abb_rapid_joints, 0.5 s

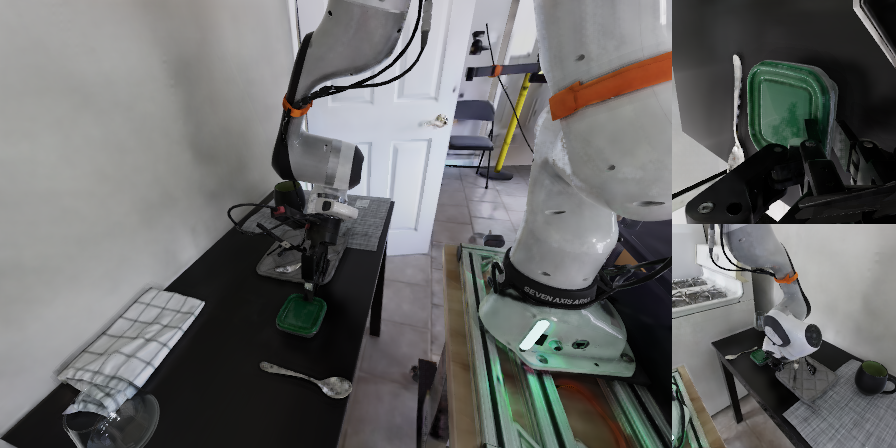R joints 2 23 -14 -140 66 125 109, 407 48 37, -1 71 -71, 1 -71 -71, 14. Camera 212 417 479, 28 -80 -54, -95 -30 -4
MoveAbsJ [2.0,22.9,-14.4,-140.3,66.5,125.1,108.6], vmax, fine, tool0;
g_MoveTo 14.4;

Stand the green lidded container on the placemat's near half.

MoveAbsJ [0.3,16.3,-19.6,-141.5,58.9,121.4,113.7], vmax, fine, tool0;
g_MoveTo 0.4;
